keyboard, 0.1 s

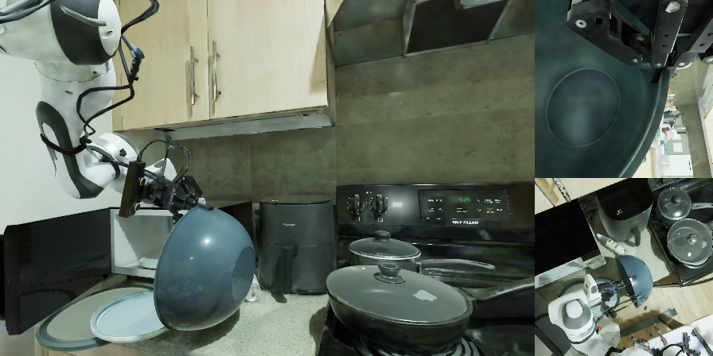R -147 61 627, 89 31 -33, 28 -95 -13, 6. Camera 359, 0 -2 100, 100 3 0

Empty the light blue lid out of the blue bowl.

> d16 f5 s9 i3 e1 j4 x6
